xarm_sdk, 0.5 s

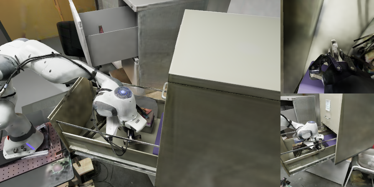R 543 -331 187, 5 -4 -100, 31 95 -2, 44. Camera 391 -798 1022, 28 64 -71, 91 -41 -1
arm.set_servo_cartesian([542.8, -330.6, 186.8, -178.8, 3.6, 161.8])
arm.set_gripper_position(427)

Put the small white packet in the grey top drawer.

arm.set_servo_cartesian([547.7, -327.3, 179.5, -181.0, 2.5, 166.6])
arm.set_gripper_position(2)
